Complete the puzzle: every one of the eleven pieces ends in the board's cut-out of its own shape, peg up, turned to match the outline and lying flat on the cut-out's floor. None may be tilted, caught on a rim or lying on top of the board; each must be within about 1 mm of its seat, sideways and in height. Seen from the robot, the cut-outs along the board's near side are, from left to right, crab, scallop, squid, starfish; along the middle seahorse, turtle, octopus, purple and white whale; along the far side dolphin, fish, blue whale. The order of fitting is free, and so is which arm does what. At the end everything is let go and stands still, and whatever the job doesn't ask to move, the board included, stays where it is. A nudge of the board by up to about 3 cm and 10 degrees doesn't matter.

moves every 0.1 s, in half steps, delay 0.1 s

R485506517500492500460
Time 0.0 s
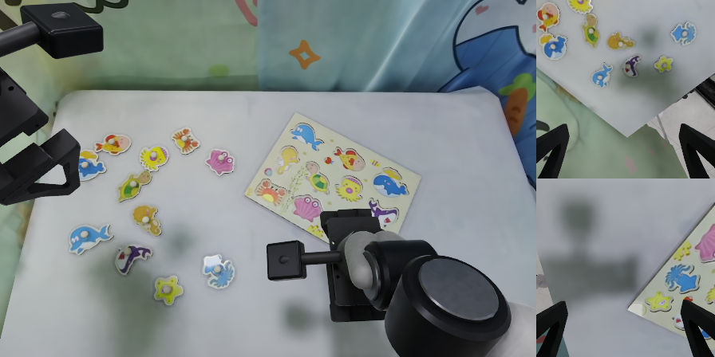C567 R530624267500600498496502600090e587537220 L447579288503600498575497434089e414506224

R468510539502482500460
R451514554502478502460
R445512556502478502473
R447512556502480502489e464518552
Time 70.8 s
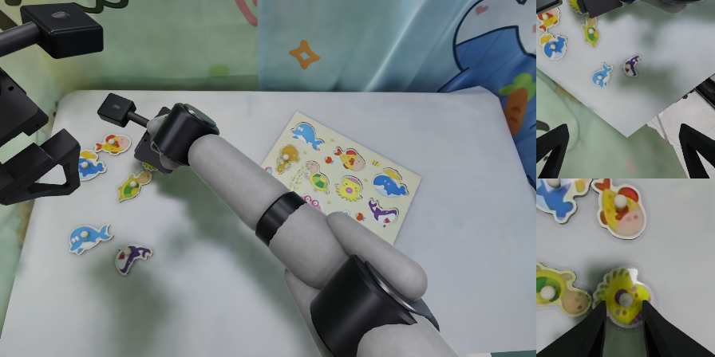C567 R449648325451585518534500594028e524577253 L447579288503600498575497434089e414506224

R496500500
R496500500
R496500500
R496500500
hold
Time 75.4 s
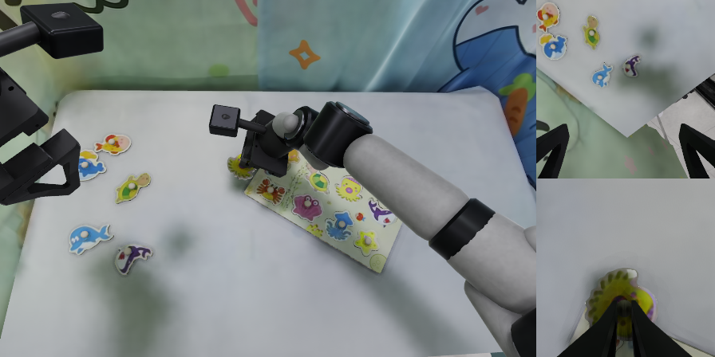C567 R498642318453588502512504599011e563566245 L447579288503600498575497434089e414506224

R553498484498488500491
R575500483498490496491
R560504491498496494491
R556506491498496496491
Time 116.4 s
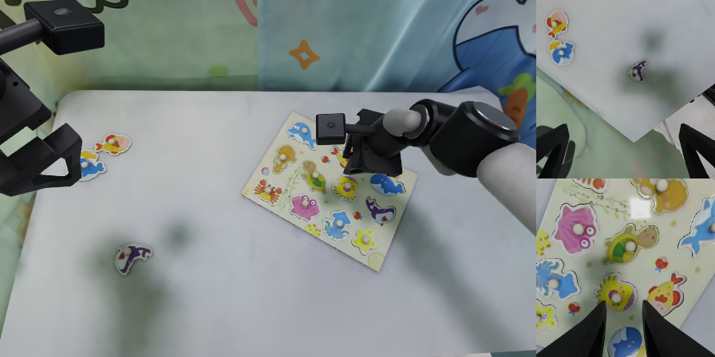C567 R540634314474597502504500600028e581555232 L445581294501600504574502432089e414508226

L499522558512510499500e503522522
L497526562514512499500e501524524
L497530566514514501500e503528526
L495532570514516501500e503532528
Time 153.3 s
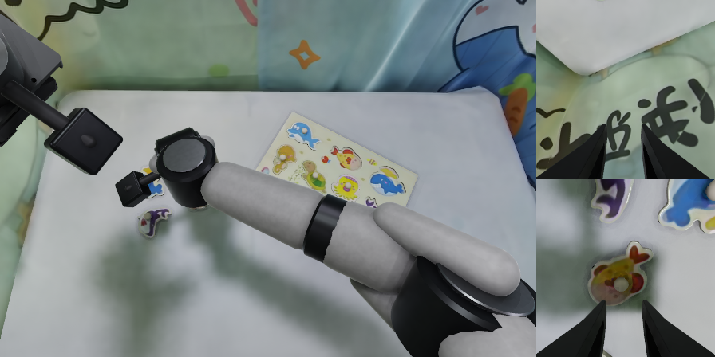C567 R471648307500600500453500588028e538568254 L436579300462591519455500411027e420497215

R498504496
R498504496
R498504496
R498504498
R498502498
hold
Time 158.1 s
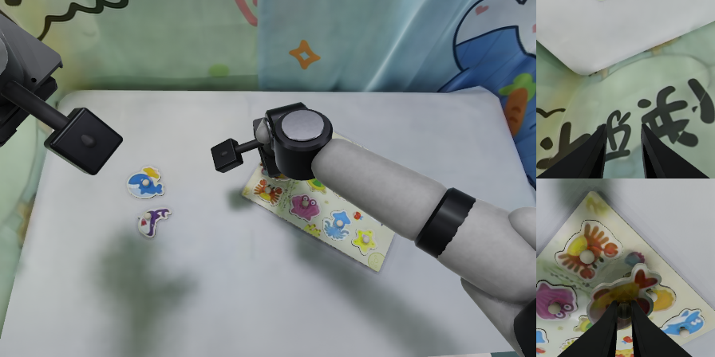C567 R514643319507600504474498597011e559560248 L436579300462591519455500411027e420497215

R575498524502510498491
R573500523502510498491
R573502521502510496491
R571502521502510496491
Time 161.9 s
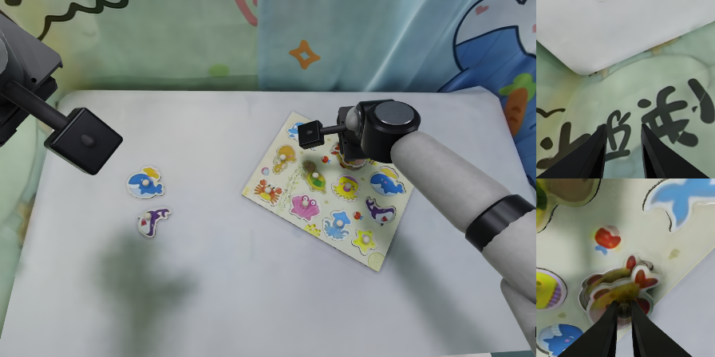C567 R549651329514599509495492600011e563562246 L436579300462591519455500411027e420497215

R498506494
R498506494
R498506494
R500504492498502500491
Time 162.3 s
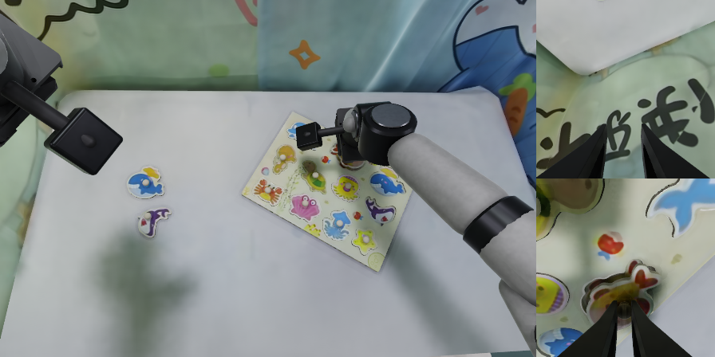C567 R548651329514599509495492600011e563563246 L436579300462591519455500411027e420497215

R498504492
R494502490
R496502492
R498502496
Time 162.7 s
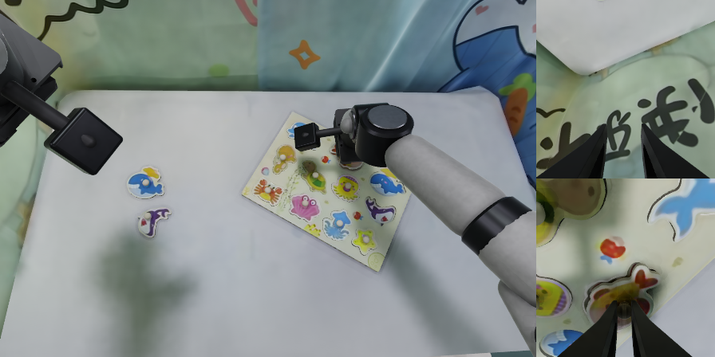C567 R547651328514599509495492600011e564563246 L436579300462591519455500411027e420497215

R502502496
R504502496
R504502496
R502502496
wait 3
R502496498
R500490498
R500486496490500506491
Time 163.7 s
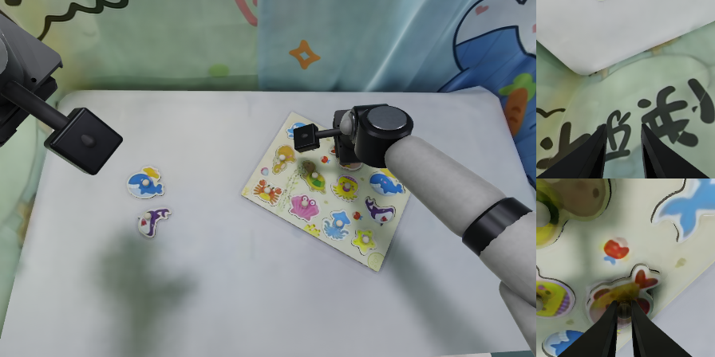C567 R547651327514599508495492600011e564562246 L436579300462591519455500411027e420497215

R500486492481500511491
R504488492479502513491
R504488492479502511491
R498496492479500511491
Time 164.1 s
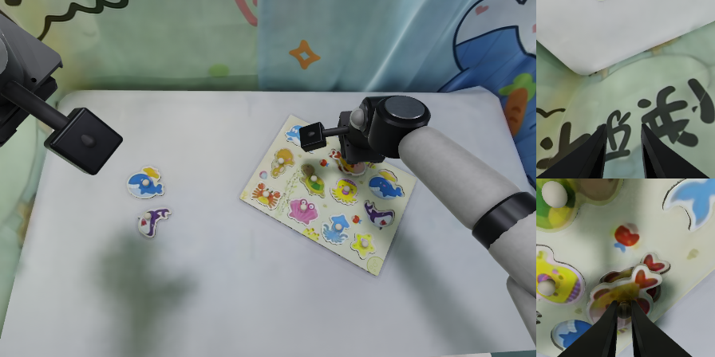C567 R549650323507599493496508600011e563562246 L436579300462591519455500411027e420497215

R494498496484500509491
R496500498488500509491
R496500500492500506491
R498500508
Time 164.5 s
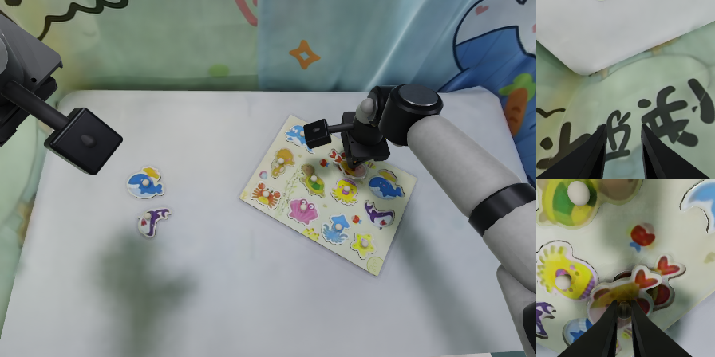C567 R549650322501599483496517598011e560562248 L436579300462591519455500411027e420497215

R495502512
R493502514
R496502508
R498500506
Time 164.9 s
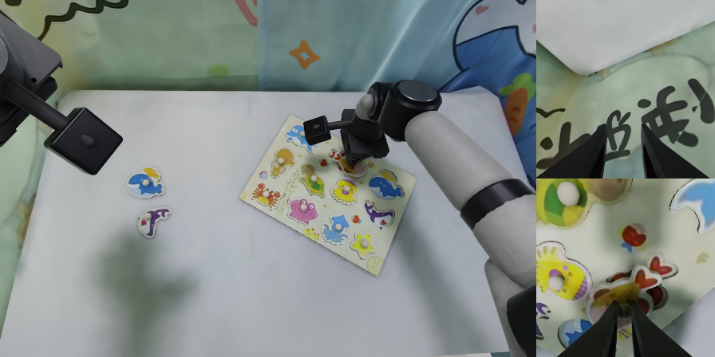C567 R548651324501599483495517598011e558563249 L436579300462591519455500411027e420497215

R500498504
R500496504
R498496504
R500498504
R498498504
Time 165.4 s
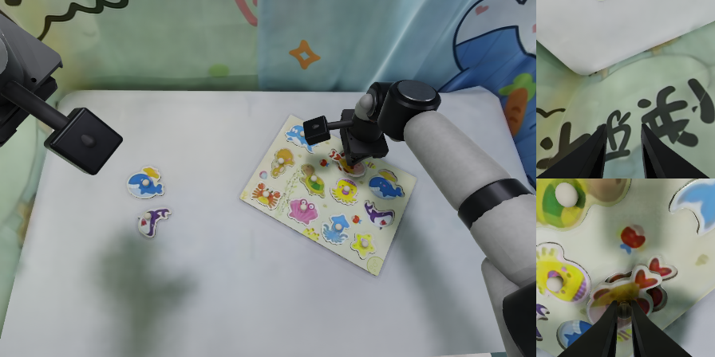C567 R548651324501599483495517598011e558563250 L436579300462591519455500411027e420497215

hold
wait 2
R496498498502498500491
R494498494
R494500496
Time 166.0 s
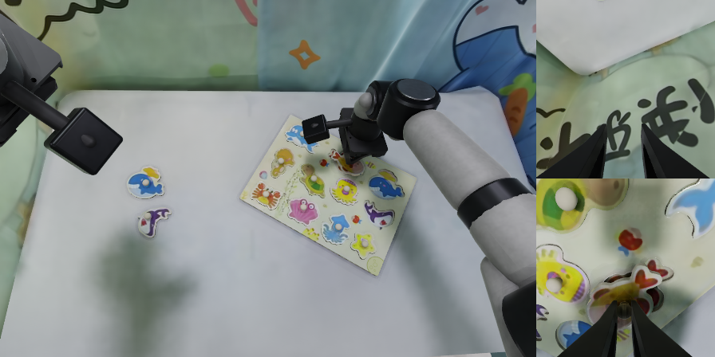C567 R546650324501599483494517598011e558563250 L436579300462591519455500411027e420497215

R504502500
R506504504
R504506504
R502506506
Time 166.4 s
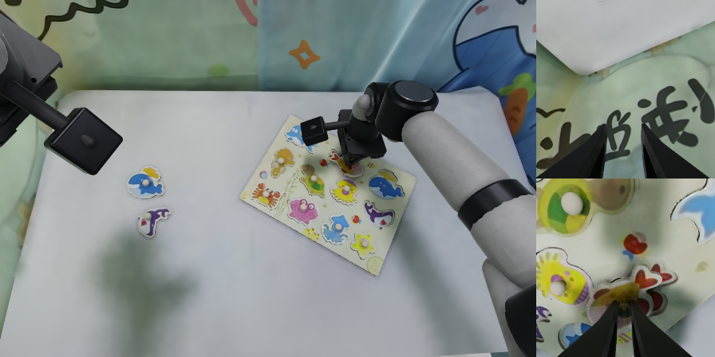C567 R547651324502598483495517598011e558563250 L436579300462591519455500411027e420497215

R496504508
R498504510
R498502510
R498500510
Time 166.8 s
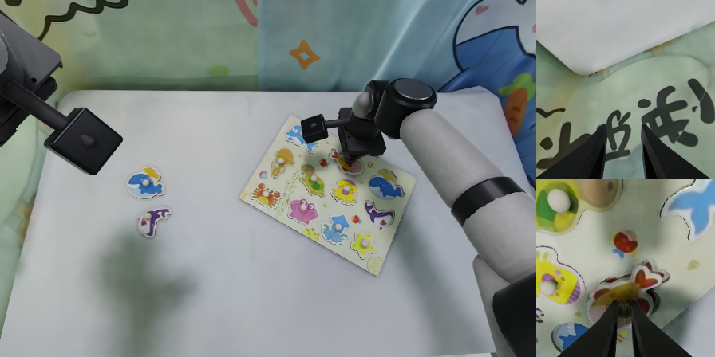C567 R547651326501599483495517598011e555563251 L436579300462591519455500411027e420497215

R498498510
R500498508
Re494490504
hold
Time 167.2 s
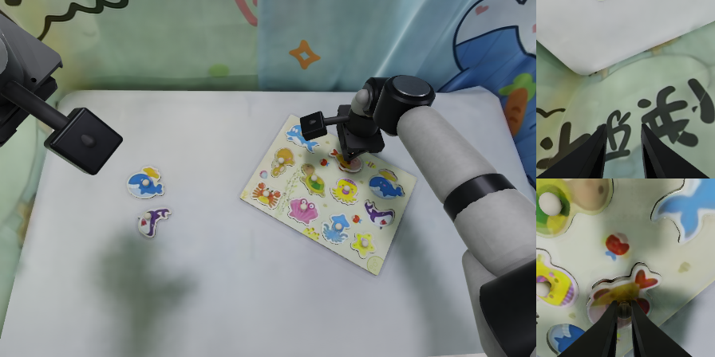C567 R547652327501599483495517598011e554563252 L436579300462591519455500411027e420497215

hold
hold
hold
R500500500502500500514
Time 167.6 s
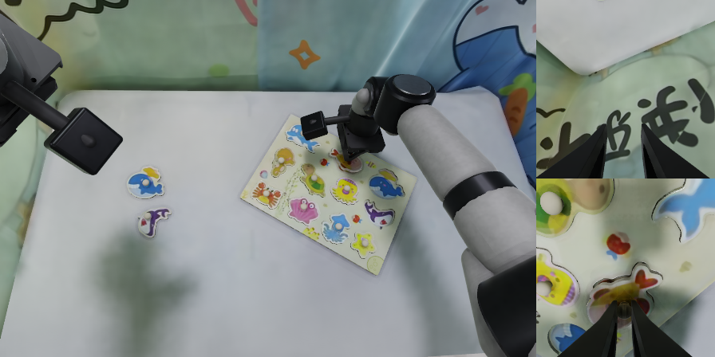C567 R547652327501599483495517598011e553563252 L436579300462591519455500411027e420497215

R500500500502500500512
R500500500500500500510
hold
hold
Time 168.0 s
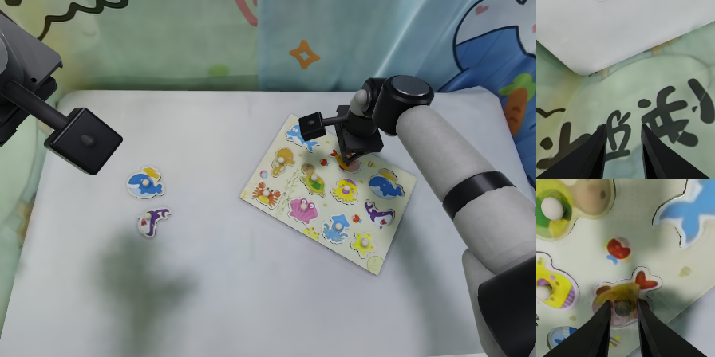C567 R546652327501599483494517598021e554562251 L436579300462591519455500411027e420497215

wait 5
R484484493502500500507
R467468486502498500507
R449466482
R441472483504496500500
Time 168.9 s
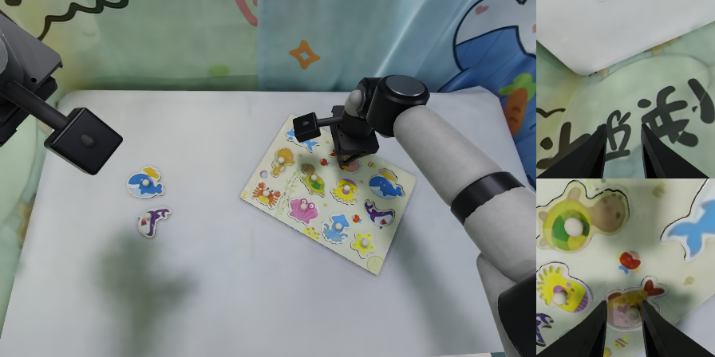C567 R540647324501599484494516599027e557561250 L436579300462591519455500411027e420497215

R437482479504496500500
R437488477504496500500
R437492475504496500500
R433492477
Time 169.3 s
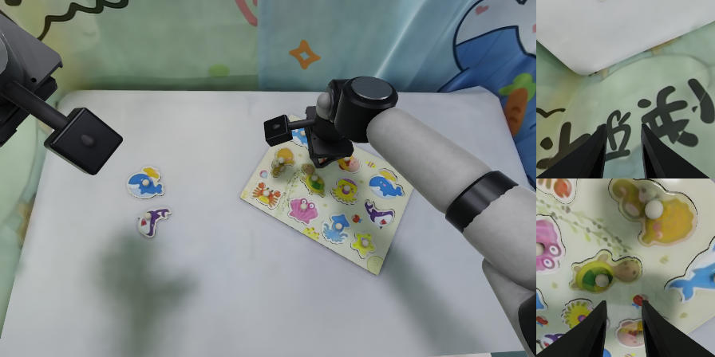C567 R526644320501599487491513599027e558559249 L436579300462591519455500411027e420497215

R457496484
R455496484502498500500
R439496479504496500500
R421496472504494502500
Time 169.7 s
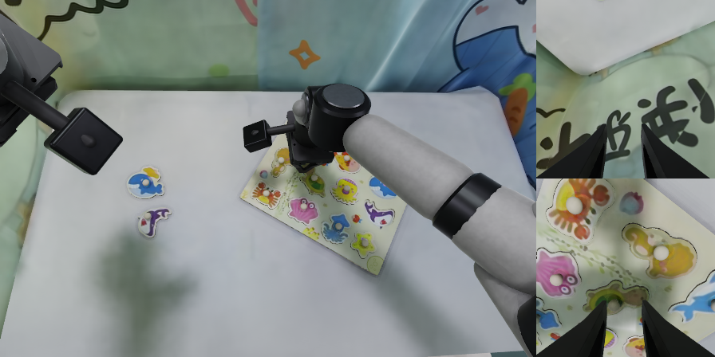C567 R518644317502599489490511599027e557559250 L436579300462591519455500411027e420497215

R419498472504494502500
R425498474
R429498475502496500500
R425500474504494500500
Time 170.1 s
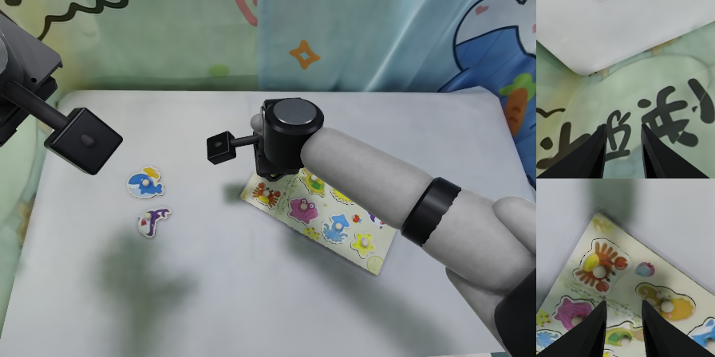C567 R502643311501600491488509599027e552560251 L436579300462591519455500411027e420497215

R423502472504494500500
R423504470
R423504472502496500500
R423504472
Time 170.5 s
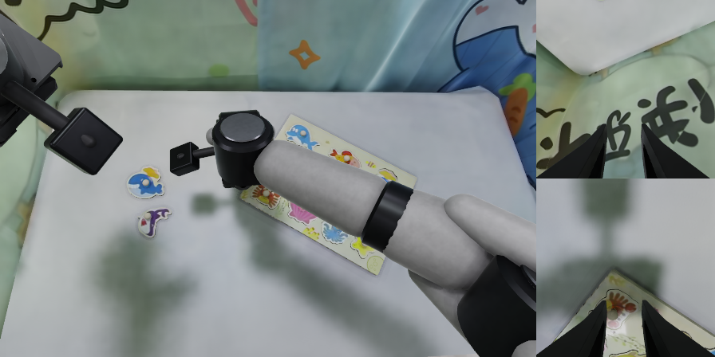C567 R490643308502600493486507599027e546562253 L436579300462591519455500411027e420497215

R429506473502496500500
R429508473504494500500
R433510473
R429510471502496500500
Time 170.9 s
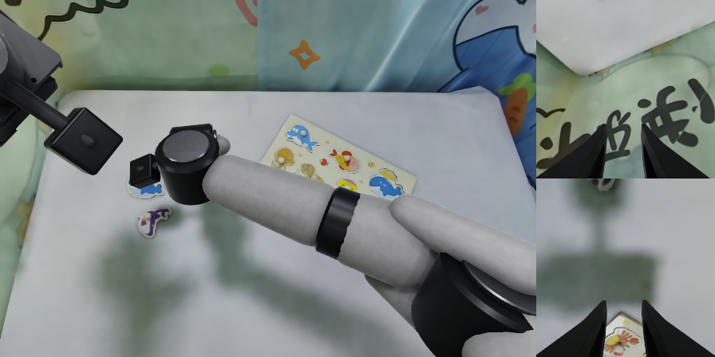C567 R476644303501600495484505599027e538564254 L436579300462591519455500411027e420497215

R427510471
R429510473504496500500
R435510475
R457508480
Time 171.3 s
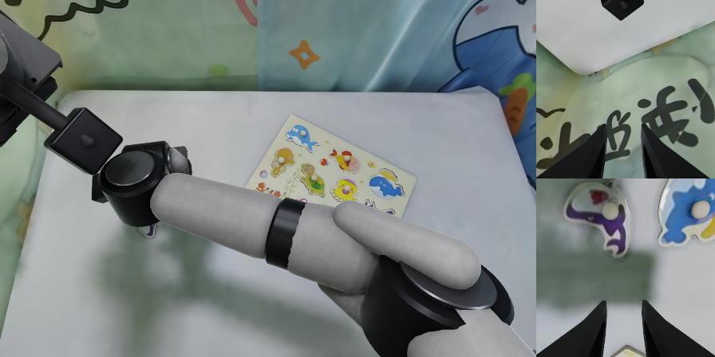C567 R463645298501600497482503598027e529567254 L436579300462591519455500411027e420497215

R467508486502496500500
R469510487
R473514485
R473508485
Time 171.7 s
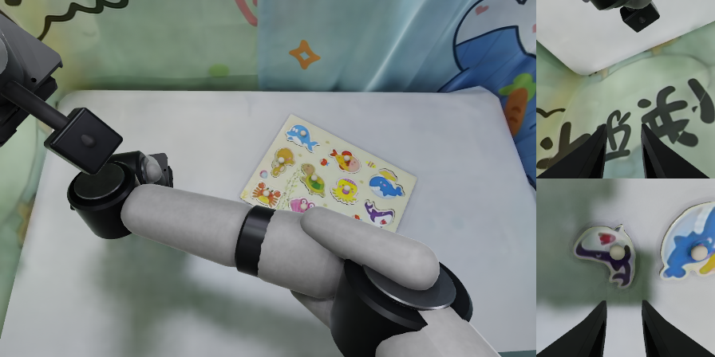C567 R457646296501600498480502598027e524568254 L436579300462591519455500411027e420497215

R480506491502498500500
R486508493
R490512494502498500500
R490510492
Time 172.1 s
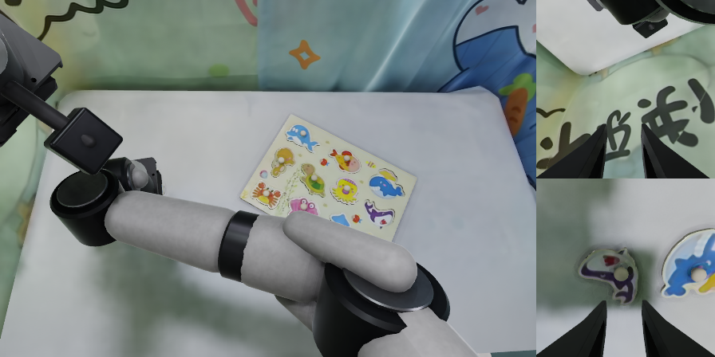C567 R453647296500600499480501598027e521569254 L436579300462591519455500411027e420497215

R490510492
R490510494502498498500
R490508494
R492508494
